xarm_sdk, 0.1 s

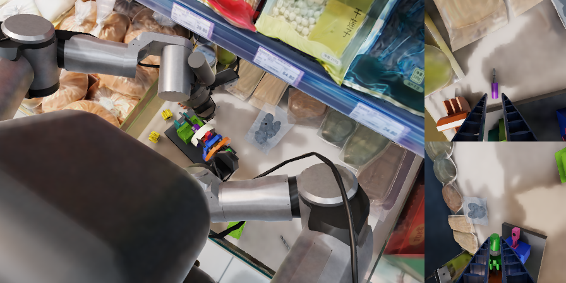R 318 -31 104, 64 -12 -76, -74 18 -65, 14. L 433 115 31, 23 -12 -97, -45 -89 0, 22. Camera 112 -112 886, 28 18 -94, 54 -84 0
right.set_servo_cartesian([318.0, -31.1, 104.1, -139.2, 1.4, -102.3])
right.set_gripper_position(115)
left.set_servo_cartesian([432.5, 114.5, 30.5, 179.9, -15.1, -26.6])
left.set_gripper_position(185)

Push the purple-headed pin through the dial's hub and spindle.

right.set_gripper_position(0)
left.set_servo_cartesian([433.7, 113.8, 17.7, 179.9, -15.1, -26.2])
left.set_gripper_position(176)
